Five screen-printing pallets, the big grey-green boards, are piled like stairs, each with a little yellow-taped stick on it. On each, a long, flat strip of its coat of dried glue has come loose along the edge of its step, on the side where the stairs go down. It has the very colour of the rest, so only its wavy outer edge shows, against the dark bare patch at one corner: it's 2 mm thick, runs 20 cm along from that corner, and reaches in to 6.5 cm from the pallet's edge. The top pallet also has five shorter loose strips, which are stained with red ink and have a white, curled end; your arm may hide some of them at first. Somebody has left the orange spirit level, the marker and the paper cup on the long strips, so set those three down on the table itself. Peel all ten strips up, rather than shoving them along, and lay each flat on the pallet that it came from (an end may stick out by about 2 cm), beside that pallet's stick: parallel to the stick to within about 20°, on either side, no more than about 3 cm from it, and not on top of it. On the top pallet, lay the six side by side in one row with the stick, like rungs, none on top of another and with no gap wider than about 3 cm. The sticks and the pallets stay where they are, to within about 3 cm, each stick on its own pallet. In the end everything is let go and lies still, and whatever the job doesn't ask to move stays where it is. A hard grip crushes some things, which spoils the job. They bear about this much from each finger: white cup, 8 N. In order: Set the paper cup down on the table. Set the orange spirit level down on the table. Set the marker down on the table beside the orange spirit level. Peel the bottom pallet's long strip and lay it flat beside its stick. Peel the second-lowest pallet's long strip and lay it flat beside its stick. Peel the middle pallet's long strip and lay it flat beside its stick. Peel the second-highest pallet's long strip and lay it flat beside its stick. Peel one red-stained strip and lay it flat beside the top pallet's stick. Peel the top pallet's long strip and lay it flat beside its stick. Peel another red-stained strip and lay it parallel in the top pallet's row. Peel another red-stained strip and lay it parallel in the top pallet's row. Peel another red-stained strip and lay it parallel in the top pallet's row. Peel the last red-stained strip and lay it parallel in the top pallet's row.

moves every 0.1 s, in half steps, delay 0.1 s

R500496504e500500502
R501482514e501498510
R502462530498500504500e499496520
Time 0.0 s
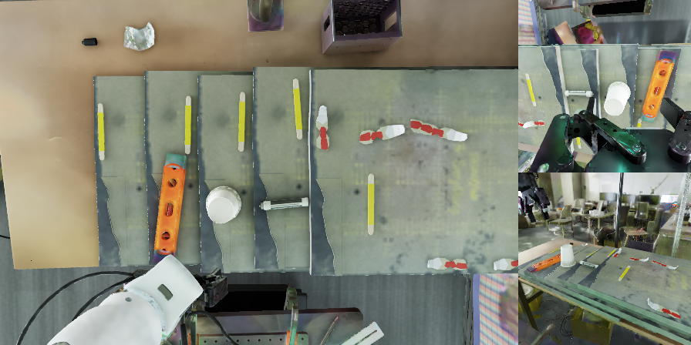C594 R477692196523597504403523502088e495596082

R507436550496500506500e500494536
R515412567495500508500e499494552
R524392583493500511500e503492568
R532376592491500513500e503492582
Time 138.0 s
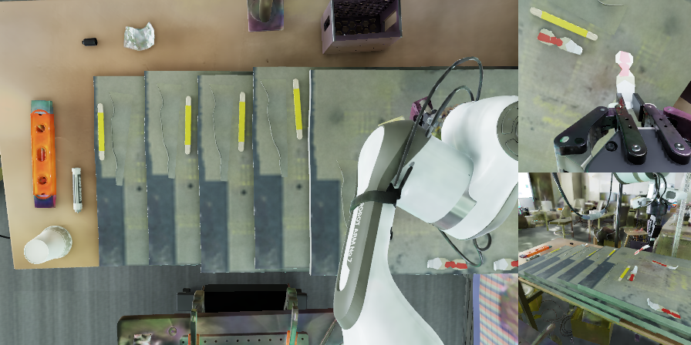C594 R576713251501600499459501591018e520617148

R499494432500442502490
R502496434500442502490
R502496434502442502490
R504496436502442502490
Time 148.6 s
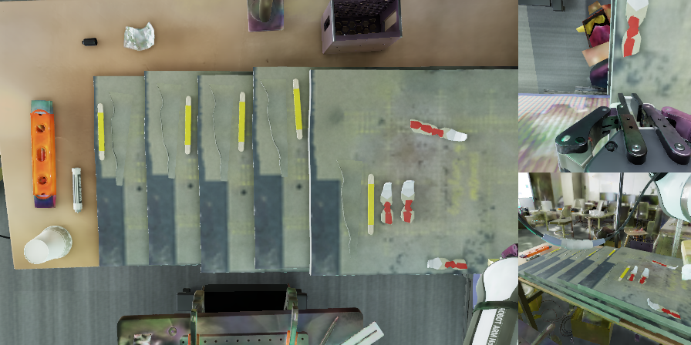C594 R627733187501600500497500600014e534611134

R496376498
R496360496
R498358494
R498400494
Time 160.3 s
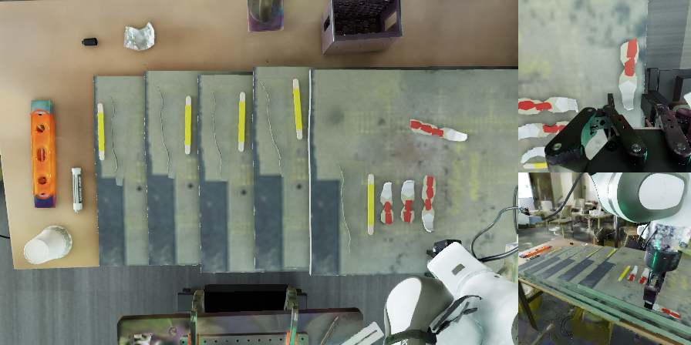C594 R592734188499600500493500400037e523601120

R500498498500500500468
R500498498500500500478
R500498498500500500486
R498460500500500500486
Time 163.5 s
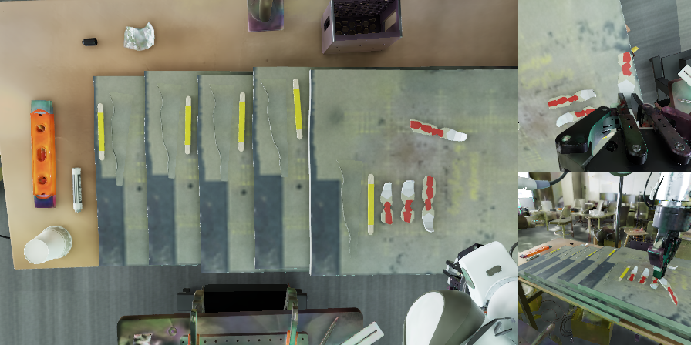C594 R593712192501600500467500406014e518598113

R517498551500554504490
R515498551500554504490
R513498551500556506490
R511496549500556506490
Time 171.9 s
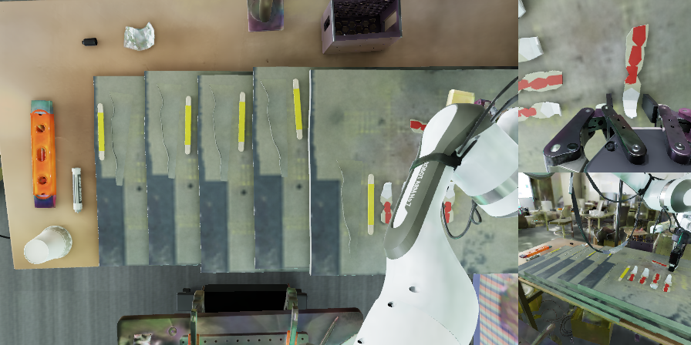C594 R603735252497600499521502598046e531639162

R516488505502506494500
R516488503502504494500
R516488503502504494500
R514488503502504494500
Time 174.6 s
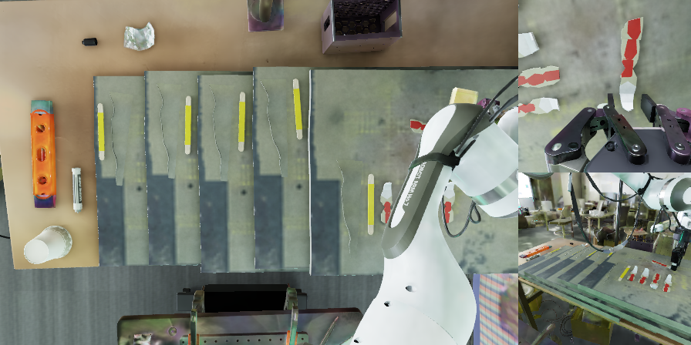C594 R605734253501600500524500597037e530639162

R500500500500500502468
R500500500500500502478
R500500500500500502483
R500468500500500502483
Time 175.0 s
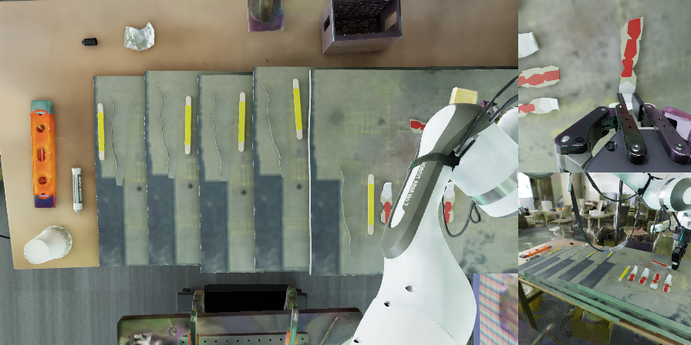C594 R605734253501600500524500597017e530638162

R502438500500500502483
R500400500
R500374500
R500362498
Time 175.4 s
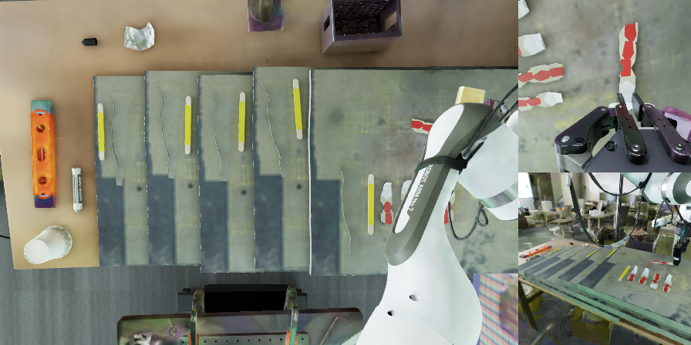C594 R606726253500600501523499597017e531636161

R502362498
R502406498
R504450498
R504488500496504498490
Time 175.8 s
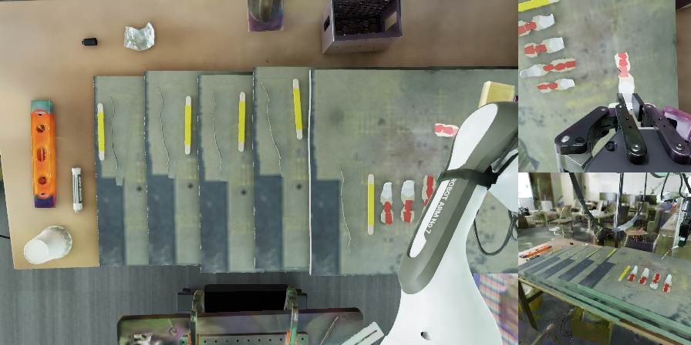C594 R605707253499600502522498598017e531631158

R504506500494504498490
R504508502494504498490
R504508502496504498490
R506506504496504496490
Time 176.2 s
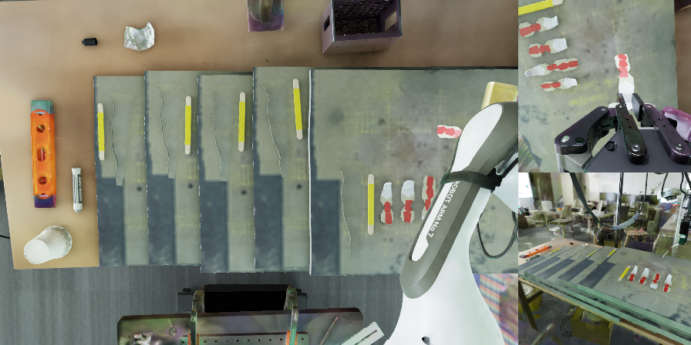C594 R605706252499600501522499598017e531631157

R506504504
R504502504
R504498502
R502498502
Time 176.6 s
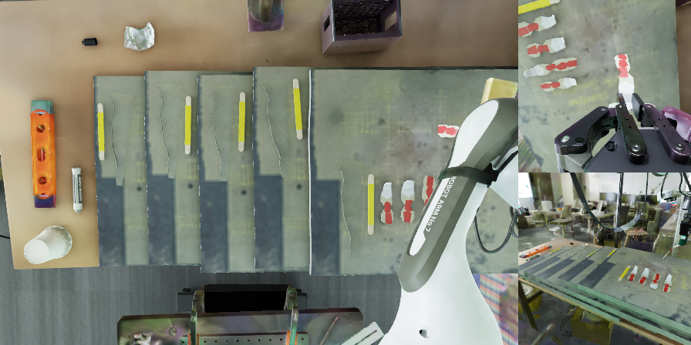C594 R606707253500600500524500597017e531633158

hold
hold
R496500498
R496500498
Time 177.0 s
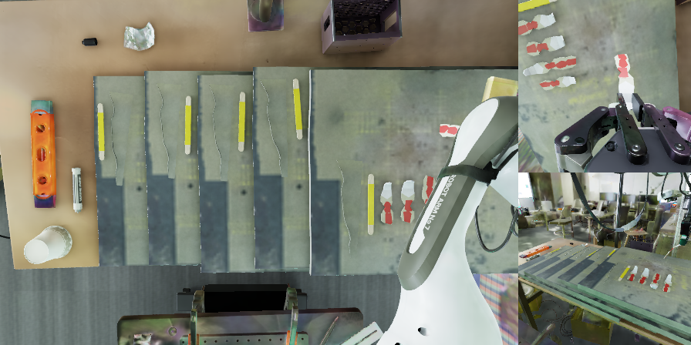C594 R606706253501600499524501597017e531633159

hold
hold
hold
hold
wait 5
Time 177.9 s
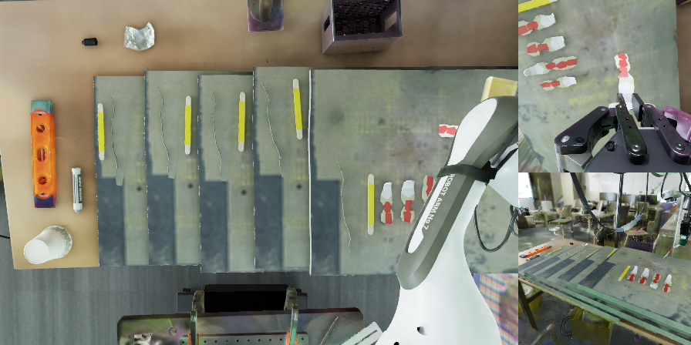C594 R606707253500600499524501597016e531633159

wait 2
R501496482502516502490
R506496464502534502490
R509496449504546502490
R508496443504552500490
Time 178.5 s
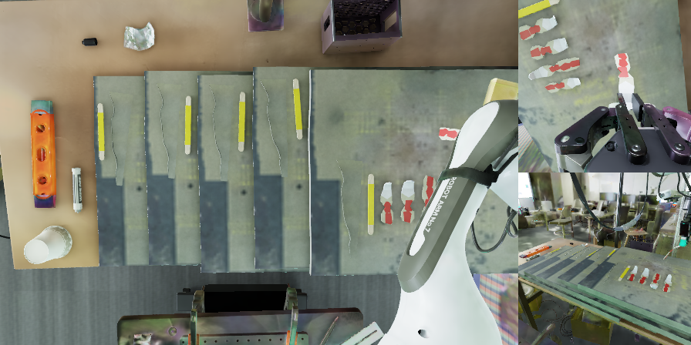C594 R607707250500600498532502595016e530631158

R504496442506556502490
R500498442506556502490
R498498444506556502490
R500498444506556502490
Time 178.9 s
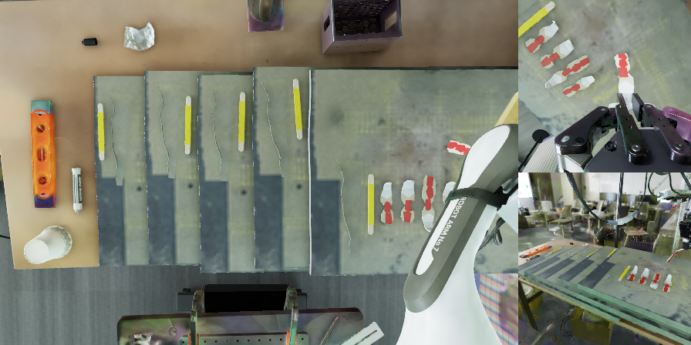C594 R609706240500600498557502582016e528625154

R500498446506558500490
R501498448506558500490
R501500448506556500490
R501500450506556500490
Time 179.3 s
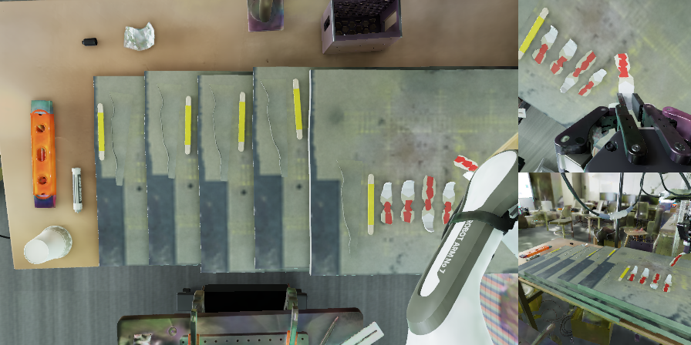C594 R610706230500600497578502562016e525619150

R503504452506556500490
R503510454506556500490
R503520460506556500490
R502528464508556497490
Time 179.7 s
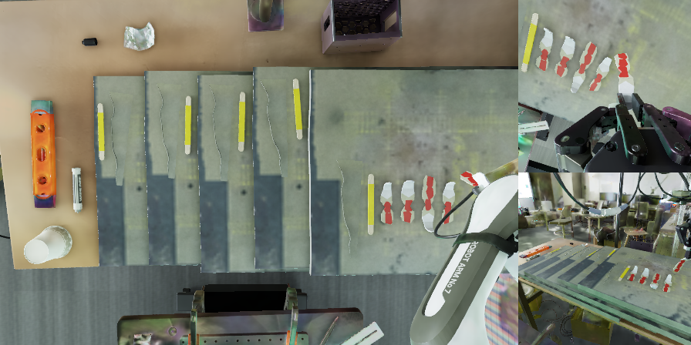C594 R611708221499600497593502538016e523616146

R500538472508558497490
R499544480506558498490
R497556480506542498490
R501564482506526498490
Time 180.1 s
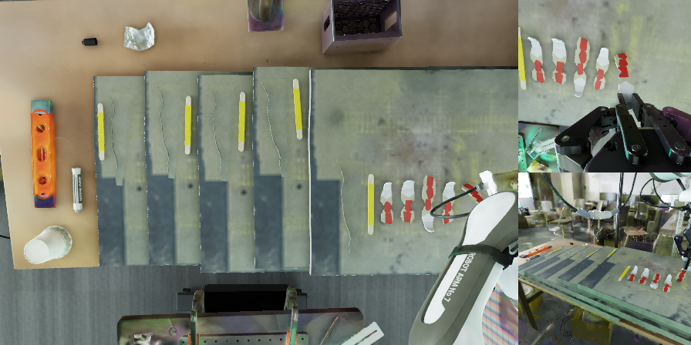C594 R611716214498600497600502507016e521614145

R503568484506514498490
R505556488506508498490
R508548495506504496490
R510540501506502496490
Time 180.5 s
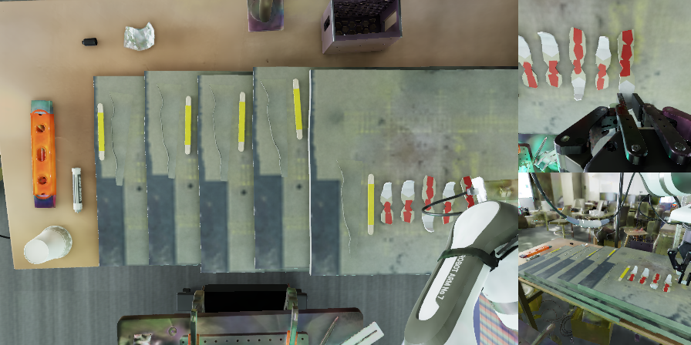C594 R610724209498600497600502501016e521614145

R510534505506500496490
R511530509506498496490
R513526511506496496490
R513522513506496496490
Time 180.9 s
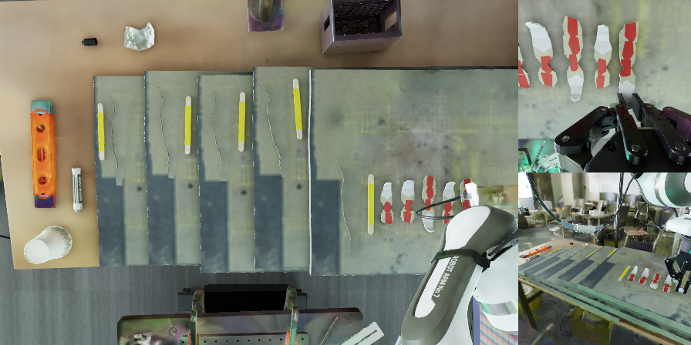C594 R610729206498600497600502499016e521614146

R513520515506496496490
R515520515506496498490
R515520515506496498490
R515516517506496498490
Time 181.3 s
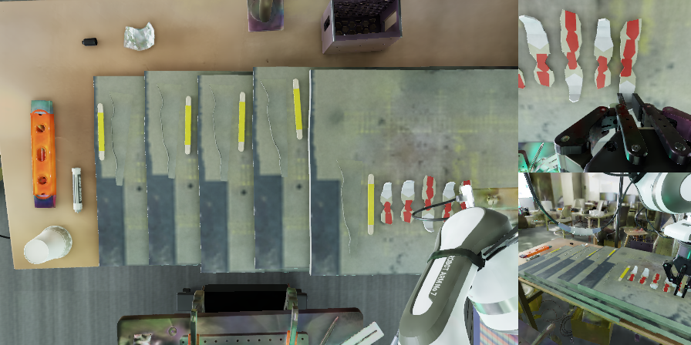C594 R610732205498600497600502499016e521615146

R517510519506496496490
R517506521506496496490
R517502521508496497490
R517502521506496498490
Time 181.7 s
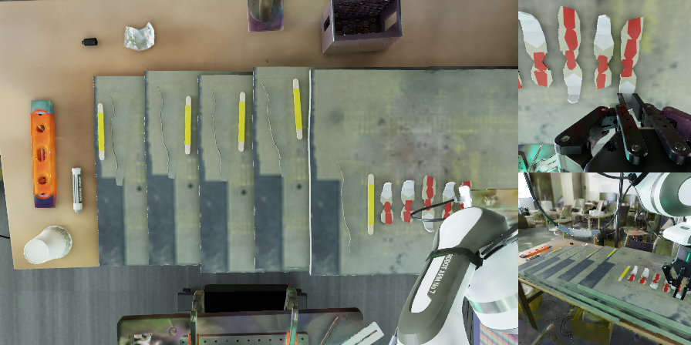C594 R610734205498600497600502499016e521615147

R517502521506496498490
R515502517506496498490
R513500513
R511500509
